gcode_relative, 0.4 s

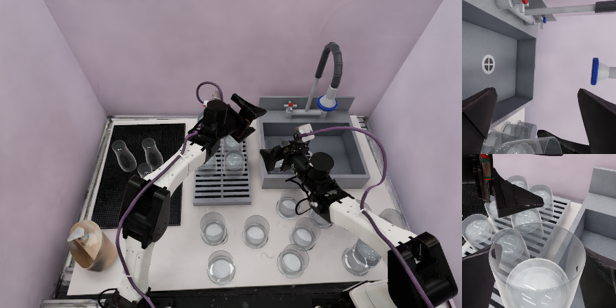R 426 -100 239, 87 49 -6, 48 -87 -12, 77. L 533 -46 245, 72 -64 -28, 5 -34 94, 85. Camera -85 46 934, 57 -1 -82, 0 -100 1

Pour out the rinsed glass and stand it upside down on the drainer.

T1 G91 G1 X22.4 Y-41.6 Z1.8 A2.4 B-1.3 C-6.5 S35.3
T2 G91 G1 X2.4 Y-11.6 Z-0.4 A-6.1 B5.1 C-0.8 S85.0
